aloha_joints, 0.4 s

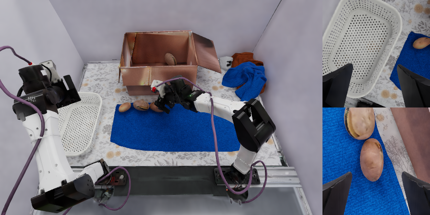R joints 40 105 69 -3 -17 -27, 356 35 112, 40 70 -60, 92 -35 20, 73. L joints 23 64 83 -62 0 0, 249 411 303, 68 29 -68, 39 -92 0, 69. Camera -126 23 852, 51 2 -86, 0 -100 -2
[0.394, 1.117, 1.454, -1.084, -0.004, 0.003, 0.75, 0.698, 1.826, 1.211, -0.054, -0.291, -0.464, 0.79]

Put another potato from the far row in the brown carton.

[0.394, 1.117, 1.454, -1.084, -0.004, 0.003, 0.75, 0.709, 1.824, 1.188, -0.055, -0.293, -0.472, 0.79]
